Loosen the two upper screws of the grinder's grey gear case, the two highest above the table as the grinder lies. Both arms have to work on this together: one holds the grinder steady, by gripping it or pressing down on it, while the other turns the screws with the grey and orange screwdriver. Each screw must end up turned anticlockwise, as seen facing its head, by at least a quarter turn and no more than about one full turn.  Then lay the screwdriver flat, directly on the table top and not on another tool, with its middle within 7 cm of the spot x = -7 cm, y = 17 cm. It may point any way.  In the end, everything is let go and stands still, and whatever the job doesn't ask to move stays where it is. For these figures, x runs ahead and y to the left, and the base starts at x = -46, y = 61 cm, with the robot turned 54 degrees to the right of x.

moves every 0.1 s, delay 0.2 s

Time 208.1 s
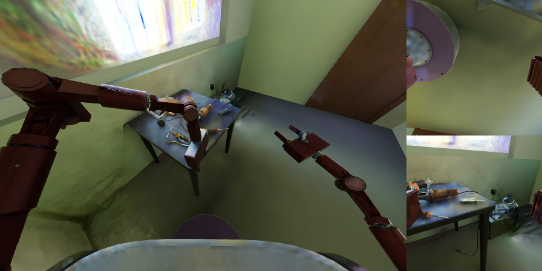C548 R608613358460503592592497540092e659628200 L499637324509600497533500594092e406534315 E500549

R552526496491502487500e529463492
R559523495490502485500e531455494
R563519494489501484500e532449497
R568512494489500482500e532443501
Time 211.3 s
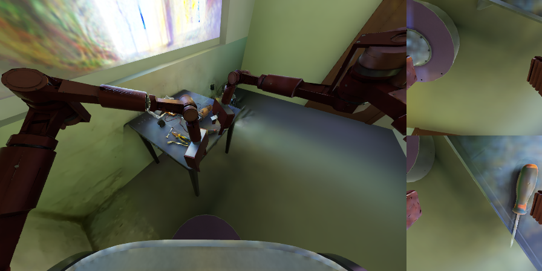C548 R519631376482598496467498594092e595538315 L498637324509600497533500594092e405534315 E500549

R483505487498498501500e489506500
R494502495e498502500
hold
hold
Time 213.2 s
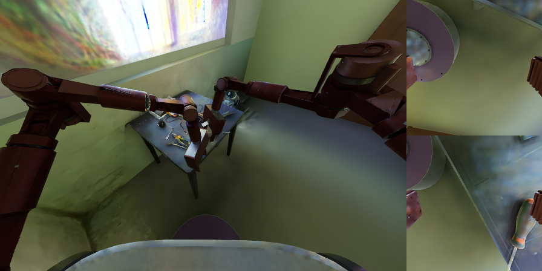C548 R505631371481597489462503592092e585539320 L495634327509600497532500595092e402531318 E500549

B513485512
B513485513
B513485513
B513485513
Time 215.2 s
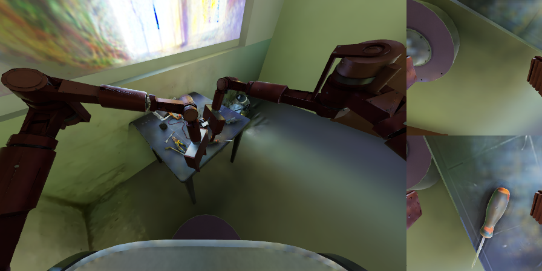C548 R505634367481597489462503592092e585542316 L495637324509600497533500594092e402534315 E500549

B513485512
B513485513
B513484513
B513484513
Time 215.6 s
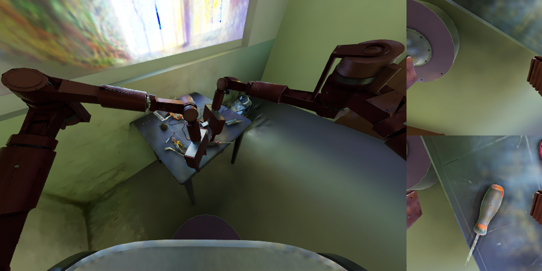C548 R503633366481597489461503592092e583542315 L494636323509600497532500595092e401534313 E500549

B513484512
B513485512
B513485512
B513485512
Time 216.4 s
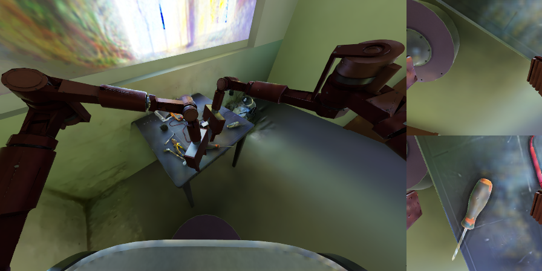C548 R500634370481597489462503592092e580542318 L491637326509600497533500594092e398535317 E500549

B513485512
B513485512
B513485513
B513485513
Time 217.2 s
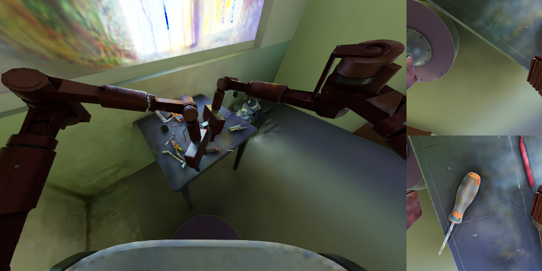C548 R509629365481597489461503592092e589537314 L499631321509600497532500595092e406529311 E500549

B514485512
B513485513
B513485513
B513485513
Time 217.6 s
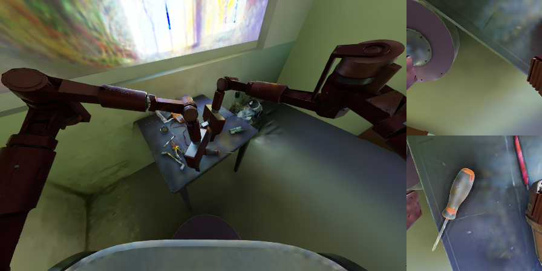C548 R503632368481597489461503592092e584540317 L494635325509600497532500595092e401532314 E500549

B513485512
B513485512
B513485512
B513484512
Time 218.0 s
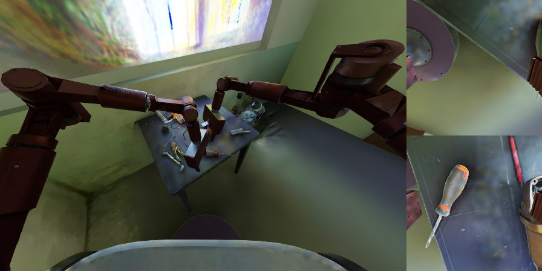C548 R505631362481597488460503592092e586539312 L497634319509600497531500595092e404532307 E500549

B513484512
B513484512
B513485512
B513485513
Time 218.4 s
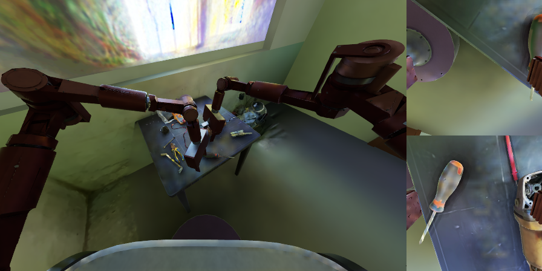C548 R504631367481597489462503592092e584540316 L495634324509600497533500594092e402532315 E500549

B513485513
B513485513
B513485513
B513485512
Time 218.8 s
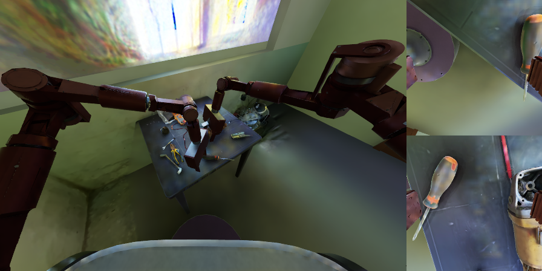C548 R506632368481597489462503592092e586540317 L496634325509600497533500595092e403532315 E500549

B512485512
B512485512
B512485512
B513485512
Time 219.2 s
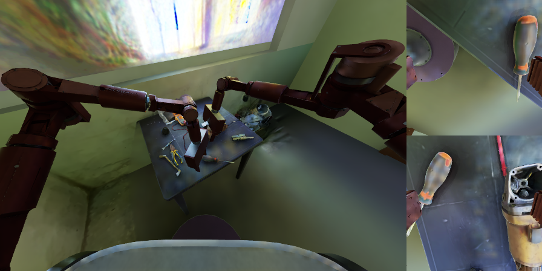C548 R501630369481597489462503592092e581538317 L492633325509600497533500594092e399530316 E500549

B513484513
B513484513
B513484513
B513485512
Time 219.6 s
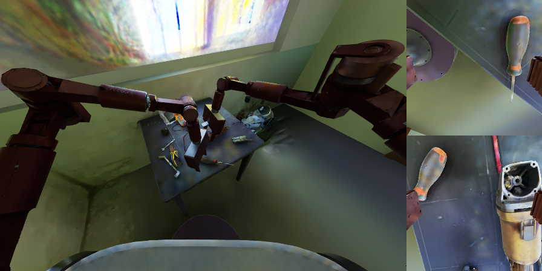C548 R506634372481597489462503593092e586542320 L496637328509600497533500594092e403534319 E500549

B513485512
B513485512
B513485512
B513484513
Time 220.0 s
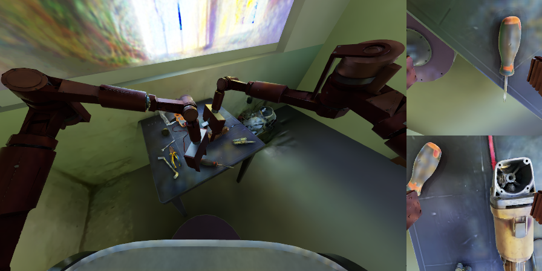C548 R505632370481597489462503592092e585540318 L496635326509600497533500595092e403533317 E500549

B513484513
B513484513
B513485512
B513485512
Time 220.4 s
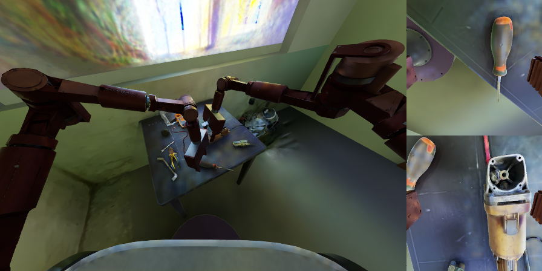C548 R501629368481597489462503592092e581537317 L492632325509600497533500594092e399530316 E500549

B513485512
B513485513
B512485513
B512485513
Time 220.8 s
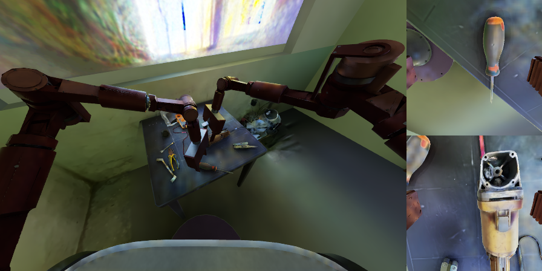C549 R505632369481597489462503592092e585540318 L496635326509600497533500594092e403533317 E500549

B512485513
B513485512
B513484512
B513484512
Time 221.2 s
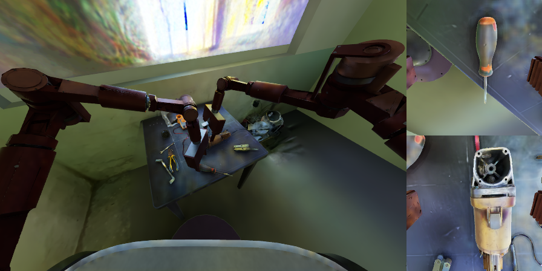C548 R503630369481597489462503592092e583538318 L493632326509600497533500595092e400530316 E500549

B513484512
B513484513
B509488509
B506492506
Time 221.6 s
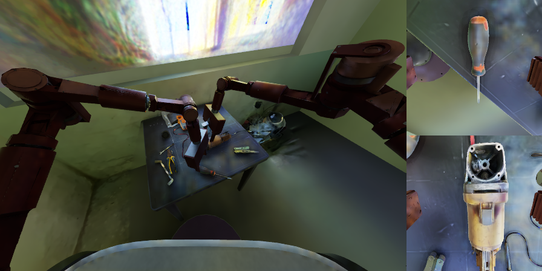C548 R502632368481597489461503592092e582541317 L493635324509600497532500595092e400533314 E500549

B503496503
hold
hold
hold
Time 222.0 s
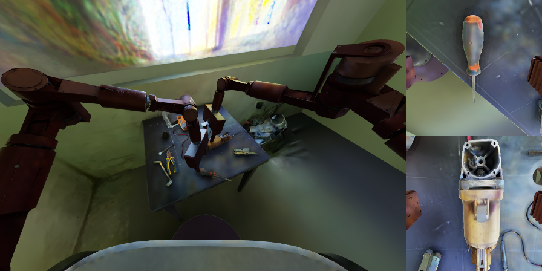C548 R508636366481597489462503592092e587544314 L498639322509600497533500594092e405537313 E500549

hold
L503505499499500498463
L507510498498499496463
L508512497498499496485
L508511497498500495500
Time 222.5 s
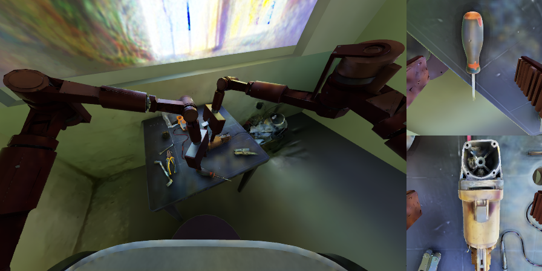C548 R503632368481597489462503593092e583541316 L495637324512599496533500594060e400535316 E500549

L505506498499500497500
L504507498499500498500
L507510497498500496500
L508511497498499495500
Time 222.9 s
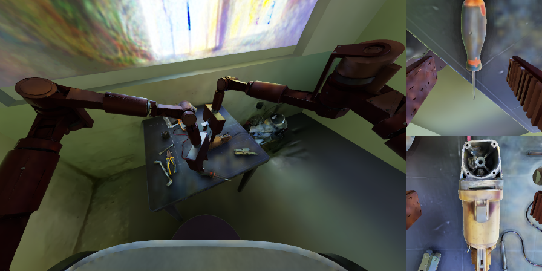C548 R503632368481597489462503593092e583541316 L498641323517598494533501595057e398540317 E500549

L508511497498499495500
L508511497498500495500
L507511498499500496500
L506510498499500496500
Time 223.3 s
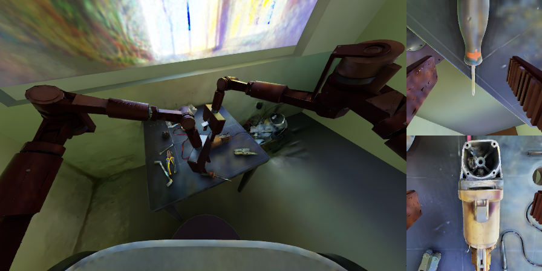C548 R503632368481597489462503593092e583541316 L501645322523597491532501595057e397544318 E500549

L504506498
L502505499499500499500
L503507499499500498500
L503508498
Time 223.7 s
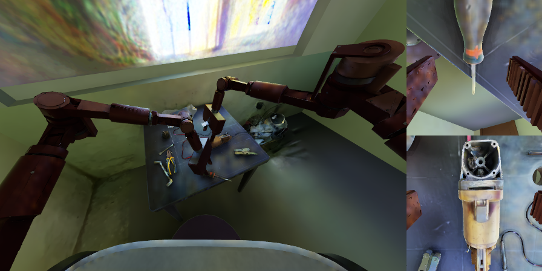C548 R503632368481597489462503593092e583541316 L503648321528595490532501595057e396548319 E500549

L503507499499500498500
L503506499
L502506499
L502506499500499499500
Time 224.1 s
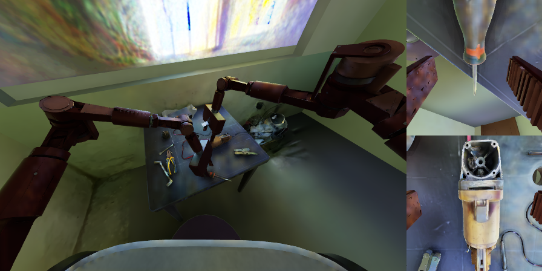C548 R503632368481597489462503593092e583541316 L505651321531594488532501595057e395551319 E500549

L501505500
L501504500500500499500
L502503499
L501502500499500499500
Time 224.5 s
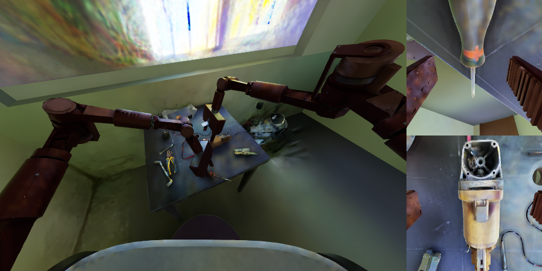C548 R503632368481597489462503593092e583541316 L506654321532594489532501595057e395553319 E500549

L500503500
L500503500
L500503500
L500503500
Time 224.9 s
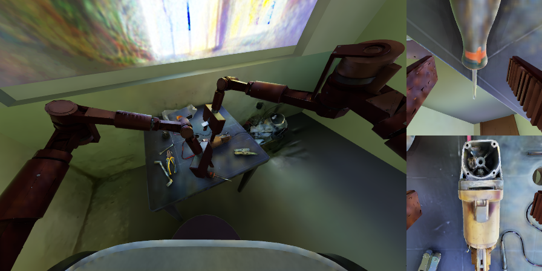C548 R503632368481597489462503593092e583541316 L506655320533594487532502595057e395554319 E500549

L500503500
L500503500
L500503500
L500503500
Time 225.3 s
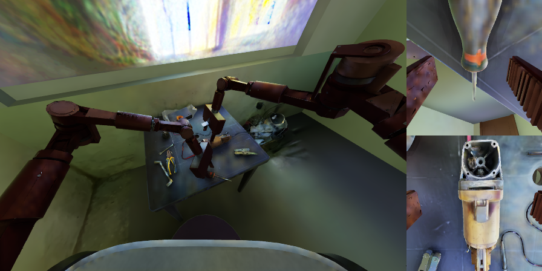C548 R503632368481597489462503593092e583541316 L506656320533594487532502595057e395555319 E500549

L500502500
L500502501
L500503501
L500503500
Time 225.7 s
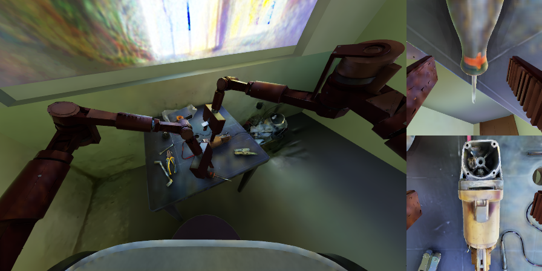C548 R503632368481597489462503593092e583541316 L506657320533594488531502595057e395556319 E500549

hold
hold
hold
hold
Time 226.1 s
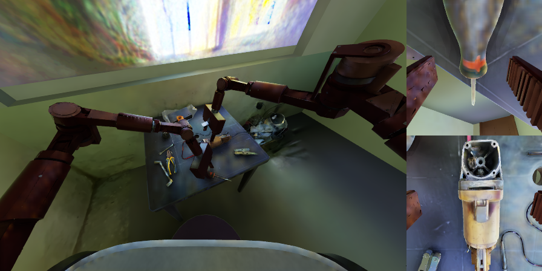C548 R503632368481597489462503593092e583541316 L506658320533594488531502595057e395556319 E500549

L499502500
L499505500
L499506500
L499505501
L499504501
L499504500
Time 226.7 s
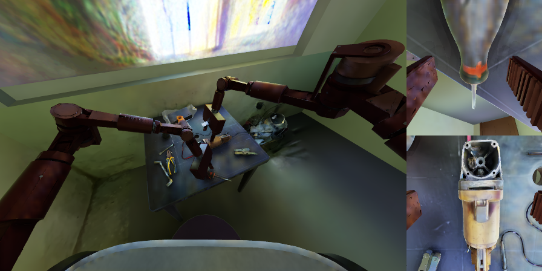C548 R503632368481597489462503593092e583541316 L506660320533594487532502595057e395557319 E500549

L500503500
L500503500
L499503500
L499503501
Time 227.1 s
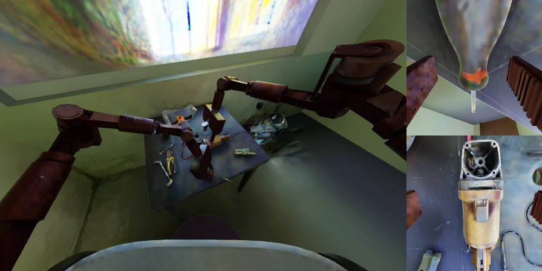C548 R503632368481597489462503593092e583541316 L505661321533594488532502595057e395558319 E500549

L500503500
L500502500
L499502501
L499503501
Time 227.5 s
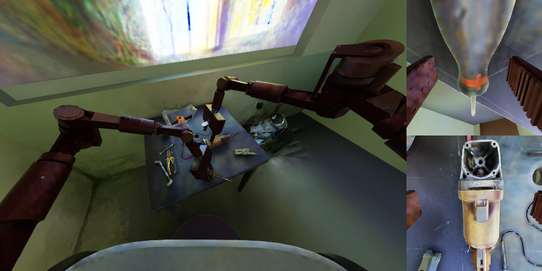C548 R503632368481597489462503593092e583541316 L505663321533594487532501595057e395559319 E500549

L499503500
L500503500
L500503500
L499502500
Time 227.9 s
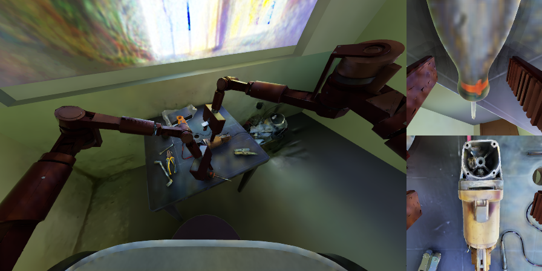C548 R503632368481597489462503593092e583541316 L505664321533594487532502595057e395560319 E500549

L499502500
hold
hold
hold
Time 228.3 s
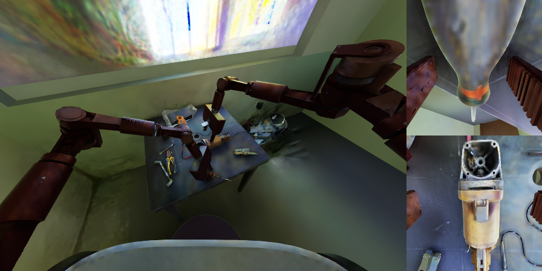C548 R503632368481597489462503593092e583541316 L505665321533594487532502595057e395560319 E500549

hold
L500500500500500500460
L500500500500500500460
L500500500500500500466
L500500500500500500475
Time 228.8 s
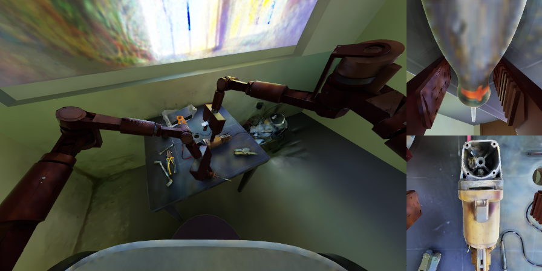C548 R503632368481597489462503593092e583541316 L505665321533594487532501595026e395560319 E500549

L500500500500500500475
L500500500500500500475
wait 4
L500494500
L499488500
L499486500
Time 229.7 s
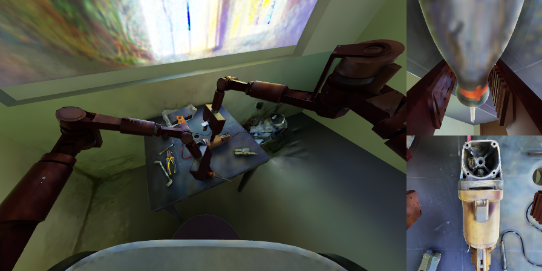C548 R503632368481597489462503593092e583541316 L505665321533594488532501595026e395560319 E500549

L499485500
L499489500
L497490500501498500490
L494488501501497500490
